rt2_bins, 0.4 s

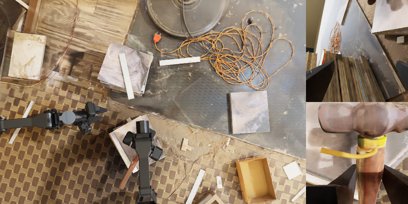R 179 -122 109, -17 -4 -99, 18 -98 1, 27. L 188 121 172, 64 -63 -44, -54 4 -84, 81. Camera 320 -73 1537, 4 3 -100, 63 -78 0

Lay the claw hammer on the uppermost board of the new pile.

0 99 144 111 130 128 162 255 128 128 128 128 128 128 12
